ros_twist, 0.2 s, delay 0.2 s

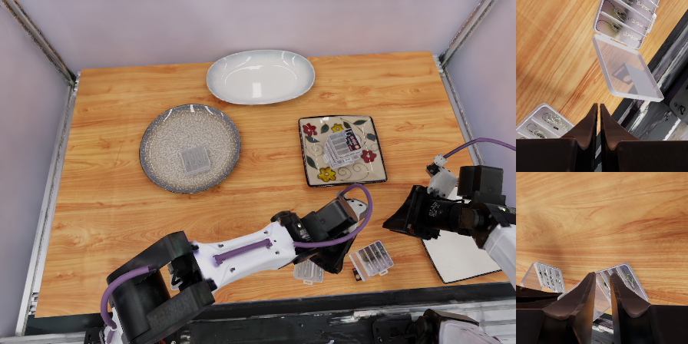R 234 -267 75, 39 40 -83, -18 -85 -49, 17. L 151 -145 39, -4 -62 -78, -60 -61 52, 0. Camera 50 43 795, 40 -1 -91, -2 -100 0

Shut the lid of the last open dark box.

right_twist: {linear: {x: -0.043, y: -0.012, z: -0.040}, angular: {x: 0.12, y: 0.15, z: -0.11}}
right_gripper: {position: 0.002}
left_twist: {linear: {x: 0.005, y: 0.001, z: 0.010}, angular: {x: -0.02, y: -0.01, z: 0.01}}
left_gripper: {position: 0.000}
